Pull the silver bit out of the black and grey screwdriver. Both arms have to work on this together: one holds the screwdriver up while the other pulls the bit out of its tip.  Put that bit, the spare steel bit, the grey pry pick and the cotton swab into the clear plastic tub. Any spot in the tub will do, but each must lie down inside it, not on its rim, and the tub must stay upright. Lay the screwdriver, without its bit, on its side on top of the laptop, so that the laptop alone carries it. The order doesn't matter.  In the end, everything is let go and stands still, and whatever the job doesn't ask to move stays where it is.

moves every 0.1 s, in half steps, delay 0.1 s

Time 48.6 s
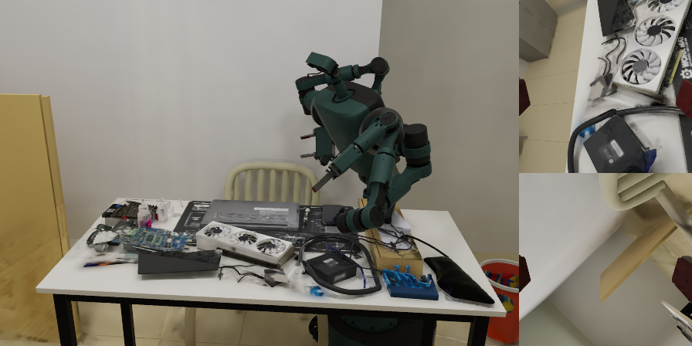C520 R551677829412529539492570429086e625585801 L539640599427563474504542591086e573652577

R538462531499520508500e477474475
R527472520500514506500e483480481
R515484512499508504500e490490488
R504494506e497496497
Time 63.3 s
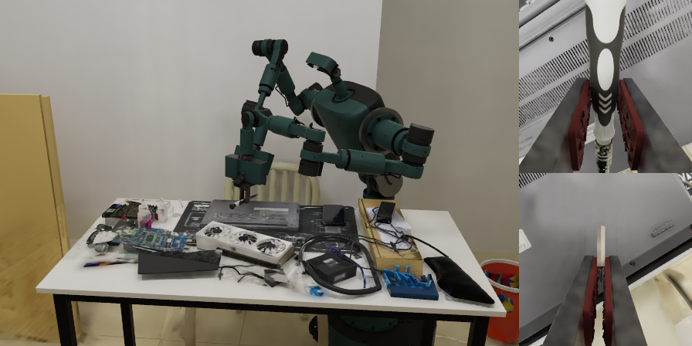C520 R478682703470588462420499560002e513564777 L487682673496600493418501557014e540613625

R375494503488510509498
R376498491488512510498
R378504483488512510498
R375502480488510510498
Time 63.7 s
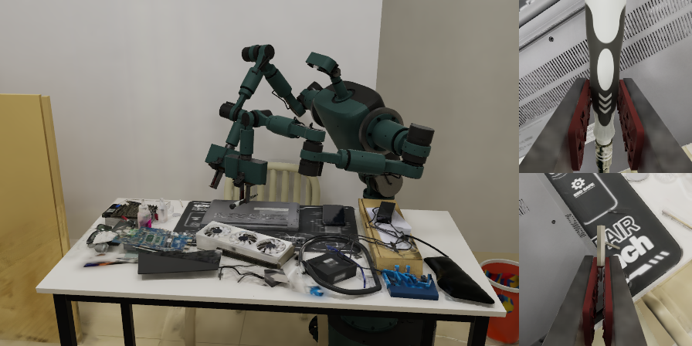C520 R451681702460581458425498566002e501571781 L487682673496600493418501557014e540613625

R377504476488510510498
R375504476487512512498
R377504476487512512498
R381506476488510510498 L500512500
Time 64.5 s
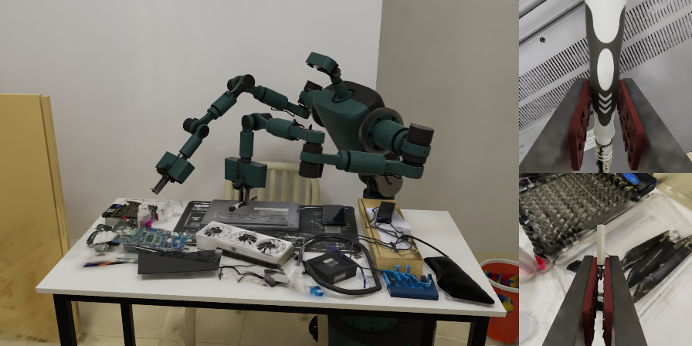C520 R401682693441565452437499577002e484600780 L486686673495600493418500557014e540615625

R478504496 L500526500
R490502498 L500514500
hold
hold
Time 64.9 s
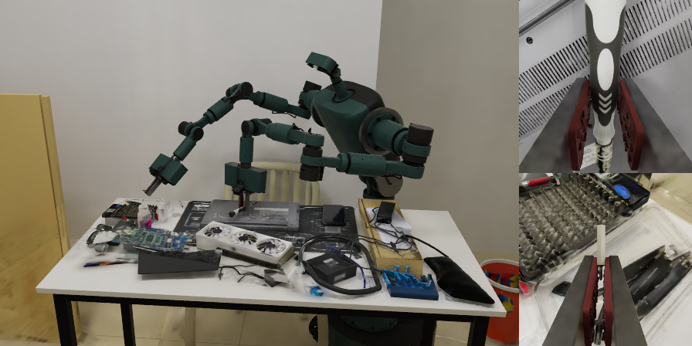C520 R399683691441565452437500577002e483607779 L486689673495600493418500557014e540617625

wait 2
R496516494 L500504500
R491534490 L500510500
R488546491 L500512500
R489550490 L500510500
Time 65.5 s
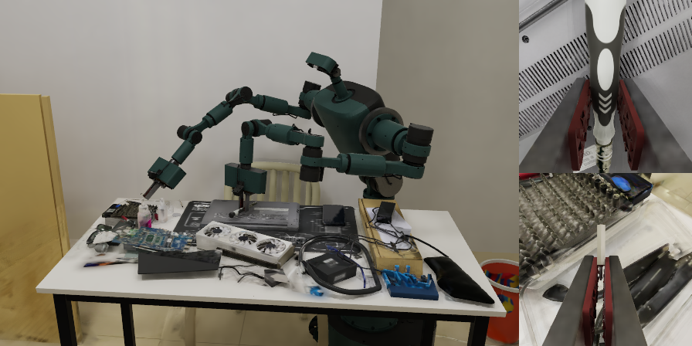C520 R396688690441564452437500578002e483613778 L486690673495600493418500557014e540618625

R491540490 L500510500
R495532492 L500512500
R498518495 L500506500
hold
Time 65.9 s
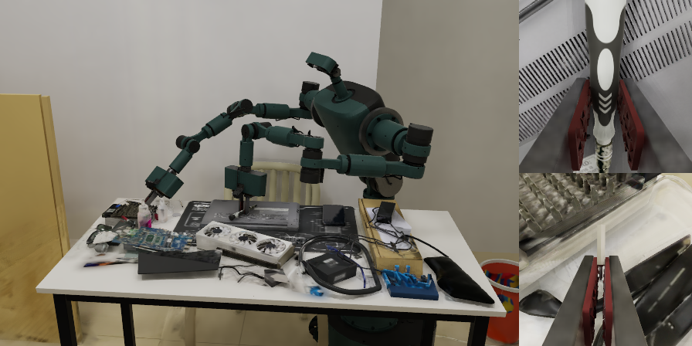C520 R395695689441565452437500578002e483623776 L486692673495600493418500557014e540619625

hold
hold
hold
R500500500499500502521 L500500500500500500520
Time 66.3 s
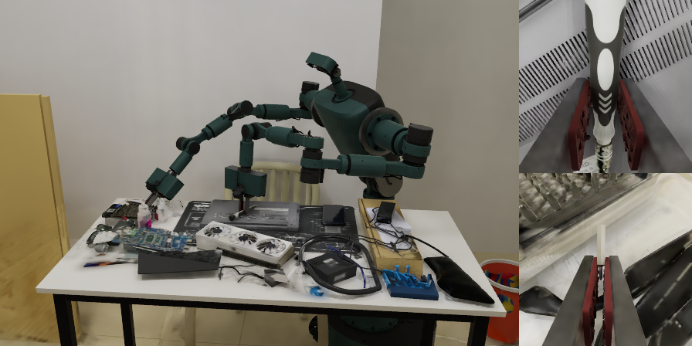C520 R395696689441565452437500578002e483624776 L486692673495600493418500557014e540619625

R500500500499500502521 L503500499500500500520
R499500502500500500511 L500500500500500500512
hold
hold
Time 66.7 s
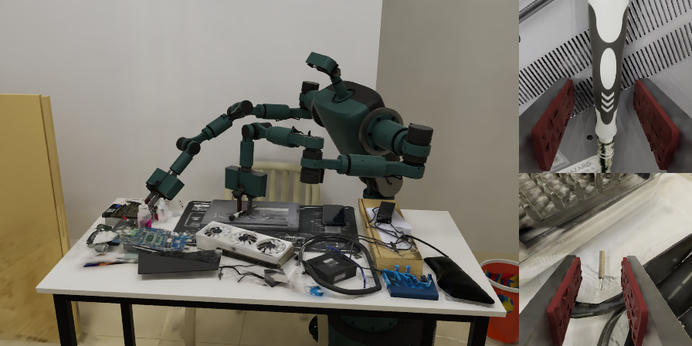C520 R395696688441565452437500578022e483623776 L486692673495600493418500557033e540619624

hold
R514480509503500497500 L500476500
R525458520505500493500 L500450500
R539450533512486491500 L513438488499504502500
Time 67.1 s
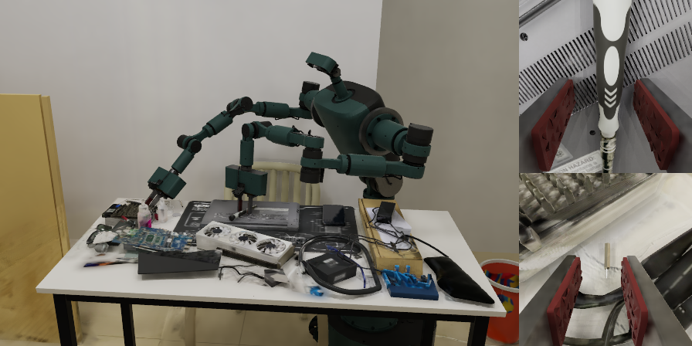C520 R399692690443567453437500577023e482616780 L487688672495600493418500557033e540617623

R546444544516472491500 L523436477499508504500
R554462556521452489500 L538444459497514503500
R561476565526434486500 L554452445494520504500
R559478571526434486500 L559456438495520507500
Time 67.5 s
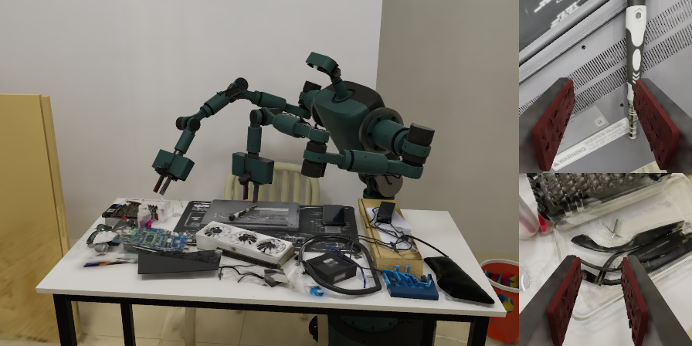C520 R410683702467580449413494549023e477605793 L495676665493599491424500566033e544610613

R564486570526434486500 L560458441496520505500
R553492553521444489500 L556456440494518504500
R543504541519456490500 L555456441495518507500
R531516526513470494500 L552460445496518505500
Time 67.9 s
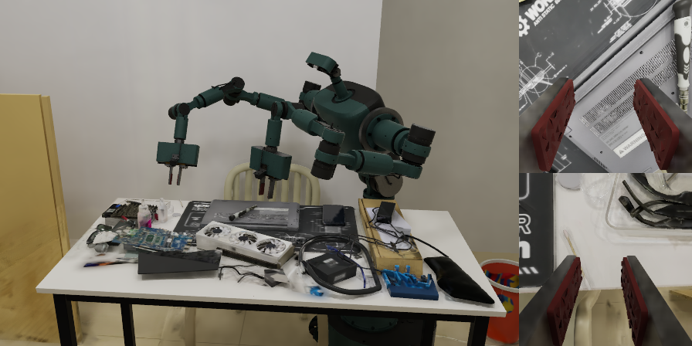C520 R421681713492589455401497510023e475607801 L506668654487599489433500575033e550606599

R527526514508480495500 L548466449497516503500
R513522505505488498500 L533478467497510503500
R501514496 L518486479497506501500
R499506496 L507492492
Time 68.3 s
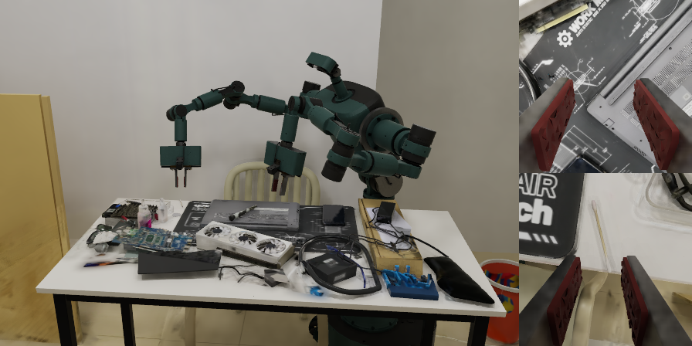C520 R425685716501592460400500496023e475610798 L515662645484598488441500581033e557604588

hold
hold
hold
R503522486
R503542474
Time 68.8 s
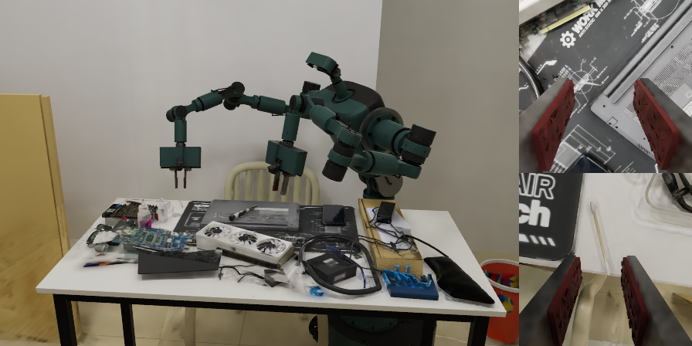C520 R425687714501592460400499497023e476613796 L516661644484598488442500582033e558604588

R505546470
R505546470
R503534480
R502520490
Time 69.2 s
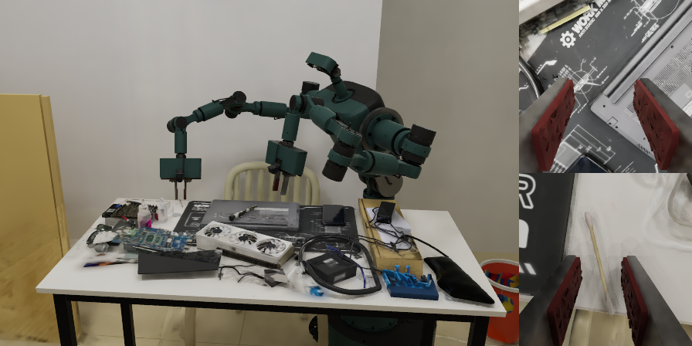C520 R426697709501592460400500496023e477620790 L516661644484598488442500582033e558604588

R502516494
R501514496
R500508500
hold
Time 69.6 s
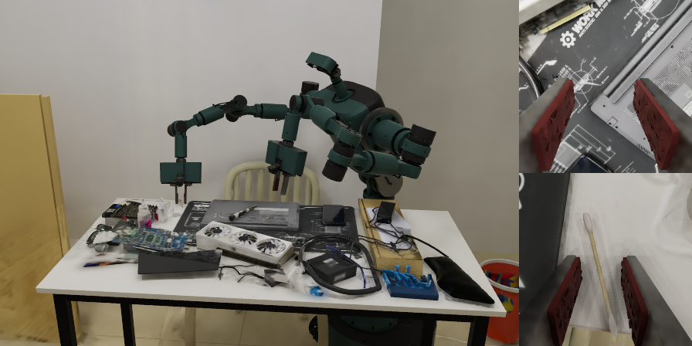C520 R426699708501591460400500496023e478623788 L516661644484598488442500582033e558604588

hold
hold
R500500500500500500477
R500500500500500500477
R498500499500502500490
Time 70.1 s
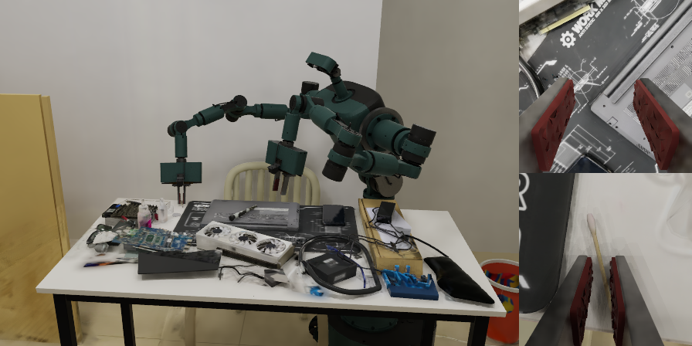C520 R427699708501592460400500496003e478623788 L516661644484598488442500582033e558604588

R498500499
hold
hold
hold
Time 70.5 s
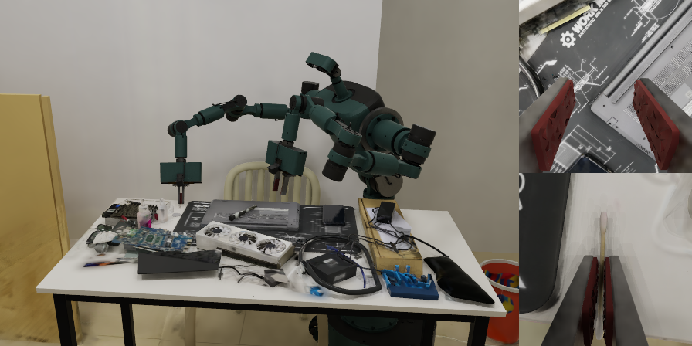C520 R426699708501592460400500497003e477621789 L516661644484598488442500582033e558604588

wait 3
R499478504
R495456507497502501498
R479446494494522504498
R461442486489540507498
R453460478484558509498
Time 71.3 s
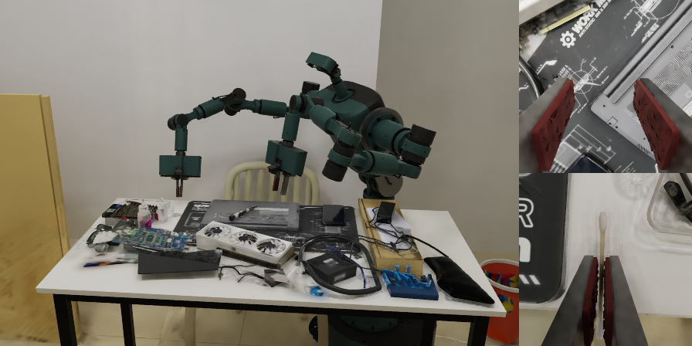C520 R423689707493590456401499513003e477613792 L516661644484598488442500582033e558604588

R450482473481572510498
R441486470480576514498
R440492467482576515498
R448496468483568513498
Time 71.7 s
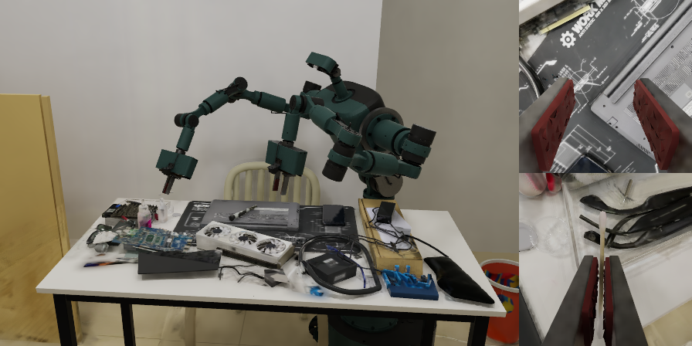C520 R410686701459581458426498568003e480605788 L516661644484598488442500582033e558604588

R453500470485564512498
R458510474490536509498
R460520475494510511498
R466528481495504509498
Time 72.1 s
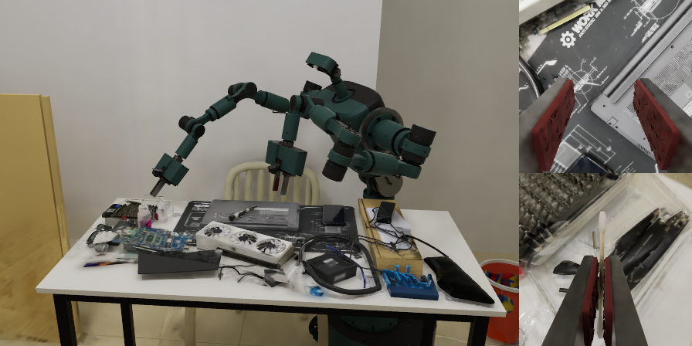C520 R401686695442574466449500586003e487605774 L516661644484598488442500582033e558604588

R474526484495502509498
R488516491
R499504497
hold
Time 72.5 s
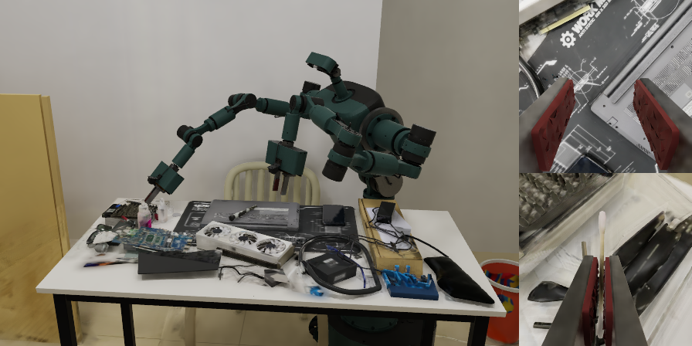C520 R397692694439571465450500587003e486615771 L516661644484598488442500582033e558604588

hold
hold
R500500500500500500528
R500500500500500500528
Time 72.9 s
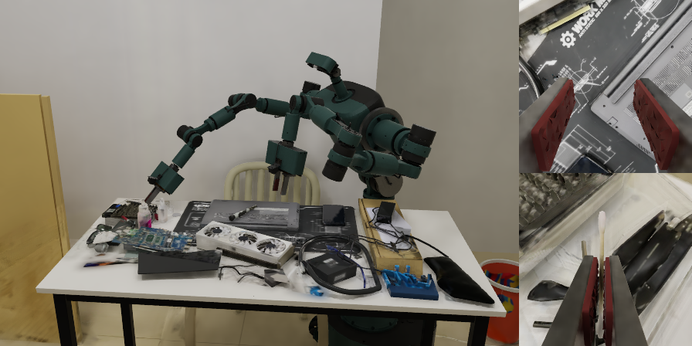C520 R397691694439571465450500587013e486615771 L516661644484598488442500582033e558604588

R500500500500500500517
hold
hold
hold
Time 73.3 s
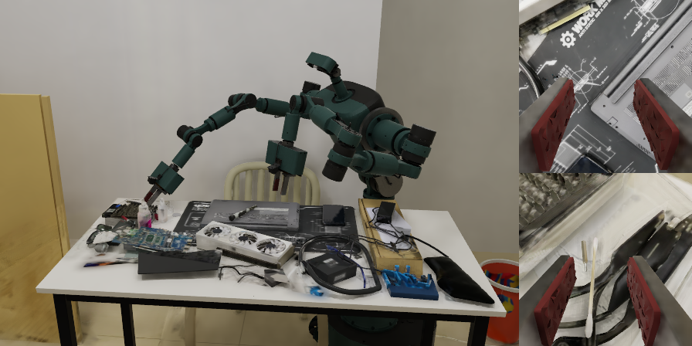C520 R397691694439571465450500587030e487614771 L516661644484598488442500582033e558604588

R520484509505500493500
R540466519507500488500
R573466516506518479500
R600472511506538472500
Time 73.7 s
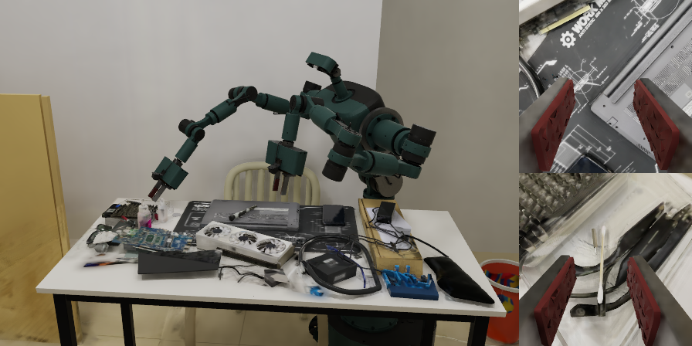C520 R405686697444578471457502590030e490604770 L516661644484598488442500582033e558604588

R615476506505546470500
R619480501505550468500
R620482499505552468500
R621484500505552468500
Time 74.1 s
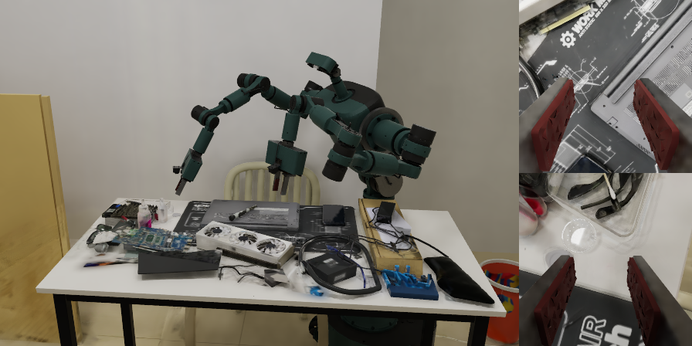C520 R432682697458591493495506600030e501596761 L516661644484598488442500582033e558604588

R604490500505546470500
R589498501503540474500
R559514500501530481500
R535530504501520485500
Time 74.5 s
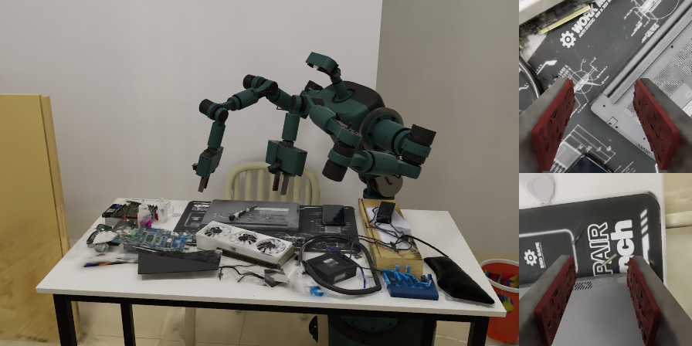C520 R450681697476597504526502596030e506599755 L516661644484598488442500582033e558604588

R514524503501510492500
R499516502
R497508501
hold
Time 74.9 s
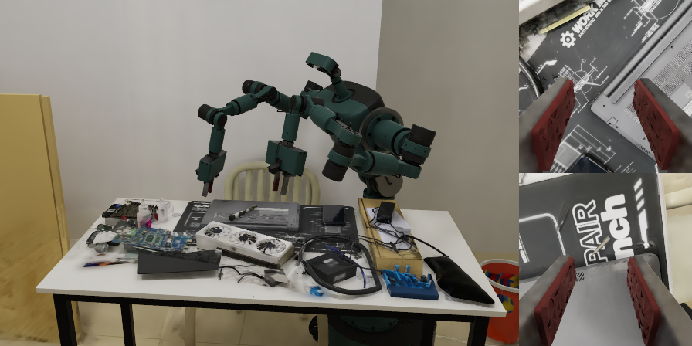C520 R452685698480598506531500595030e505603754 L516661644484598488442500582033e558604588

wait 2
R497512501501502503500
R493522502502504505500
R493526502502504505500
R493528502502504505500
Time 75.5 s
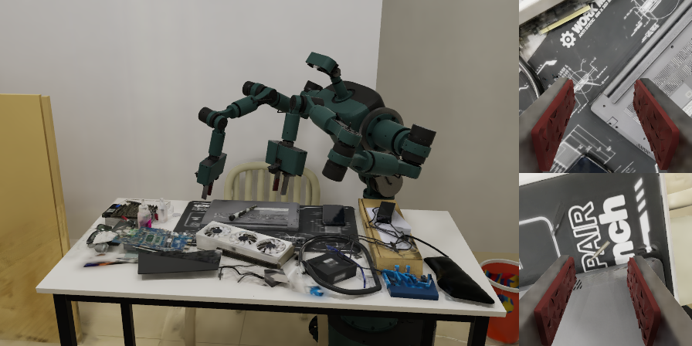C520 R451689698478597508533500594030e506605753 L516661644484598488442500582033e558604588

R493526502502504505500
R493526502502504505500
R493526502502504505500
R493526502502504505500
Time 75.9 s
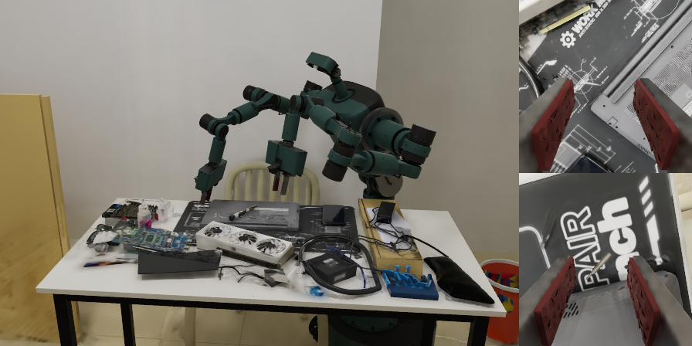C520 R449694698474596510536500593030e506609752 L516661644484598488442500582033e558604588

R495520502
R497514501
R497510501
R497512501
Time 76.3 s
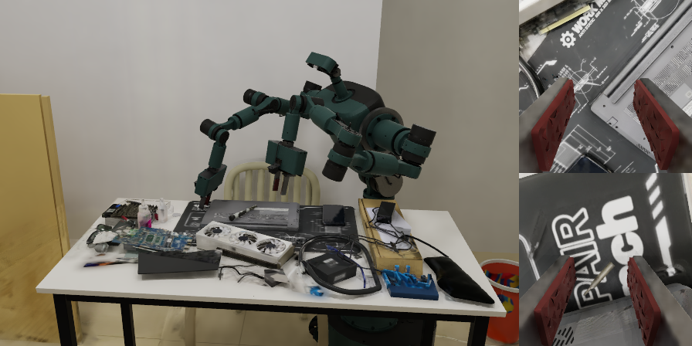C520 R448697698473596511537500593030e506612751 L516661644484598488442500582033e558604588

R498506499
hold
hold
hold
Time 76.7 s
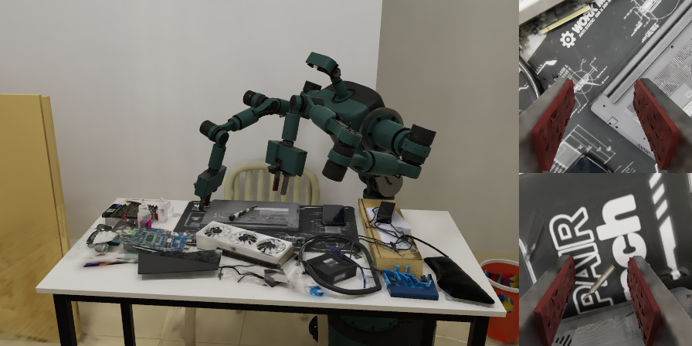C520 R448698698473596511537500593030e506614751 L516661644484598488442500582033e558604588

R499500502500502500470
R499500502500502500470
R500500500500500500484
hold
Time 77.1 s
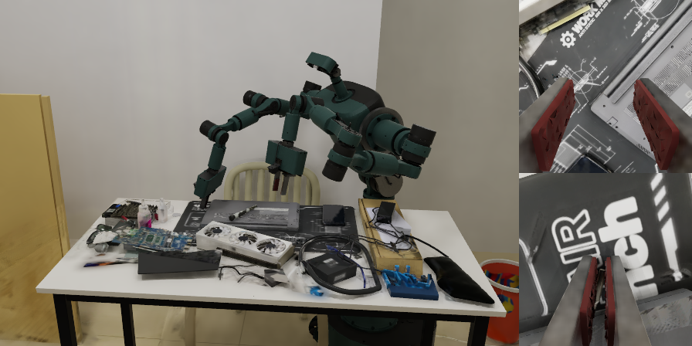C520 R447698698472596511537500593004e506613751 L516661644484598488442500582033e558604588

hold
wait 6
R490496503497498503497
R480490508492498504497
R471468509496494505498
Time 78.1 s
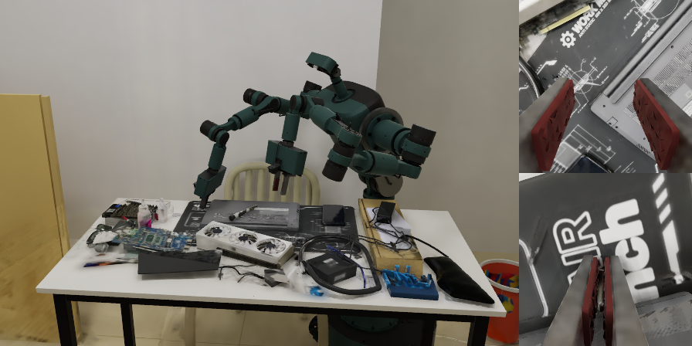C520 R447698699472596508536503593003e506610752 L516661644484598488442500582033e558604588

R465448509502488507498
R444450501502474511498
R423456495500462517498
R406472489496446528498
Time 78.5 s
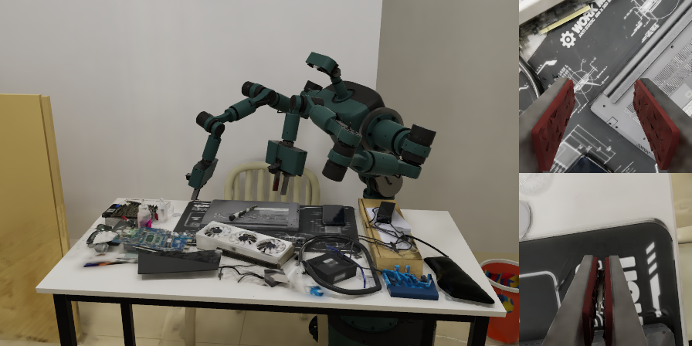C520 R437690700464593505521503598003e503604756 L516661644484598488442500582033e558604588

R395488483493432536498
R392488482493428538498
R392490482493428538498
R404494484491434535498
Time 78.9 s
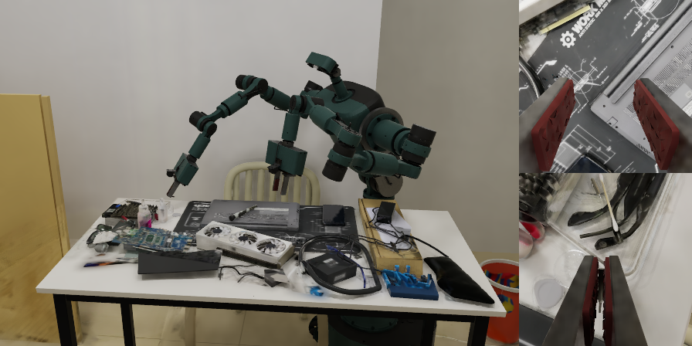C520 R411685695444578472460504592002e493600768 L516661644484598488442500582033e558604588

R414500486493440531498
R431512484491466520498
R449530483490492511498
R467532479493498508498
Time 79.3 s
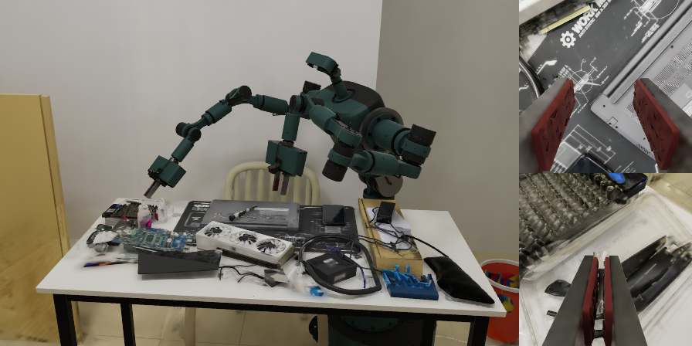C520 R396688692442566452436499577002e482614780 L516661644484598488442500582033e558604588

R479536482494500504498
R491518488
R501506498
hold
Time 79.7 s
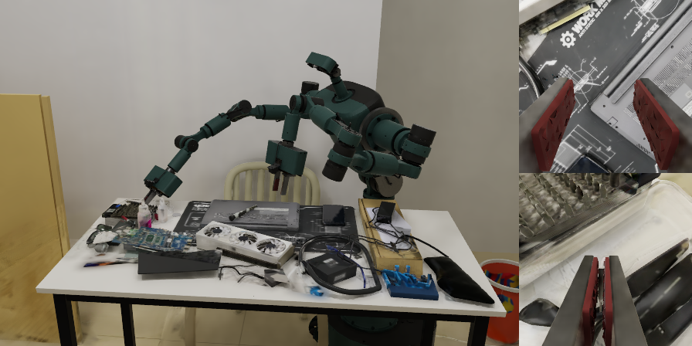C520 R394693689441564450436500577002e482625779 L516661644484598488442500582033e558604588

hold
hold
hold
hold
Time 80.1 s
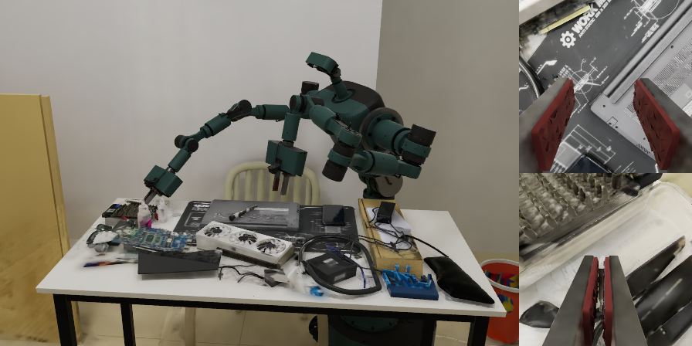C520 R394693689441564450436500577002e482624779 L516661644484598488442500582033e558604588

R500500500499500502538
R500500500499500502538
R500500500500500500525
R500500500500500500507
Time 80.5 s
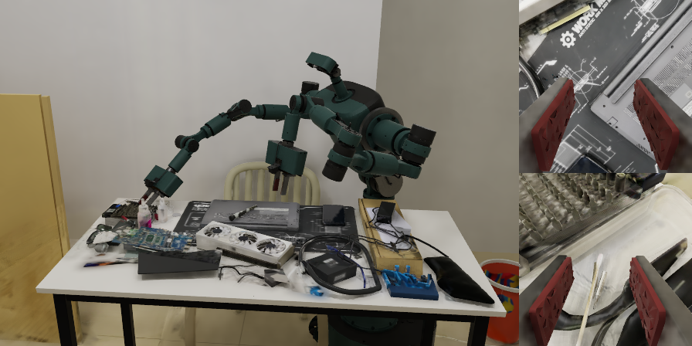C520 R393692689441563450436500577040e482624779 L516661644484598488442500582033e558604588

hold
hold
hold
R513486511510500489500
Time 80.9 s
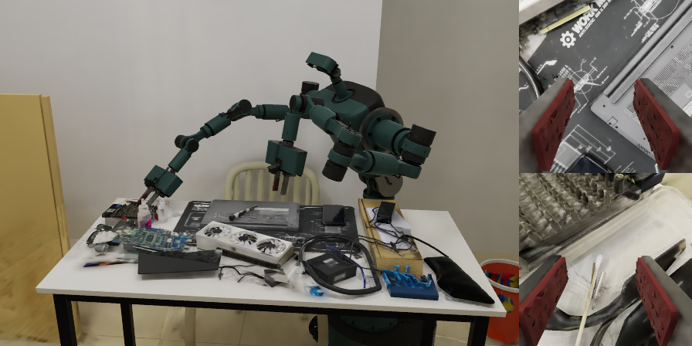C520 R394692689441563450436500577040e482622778 L516661644484598488442500582033e558604588

R527470520519500477500
R552462515520510473500
R574464508521520471500
R588470492515528482500
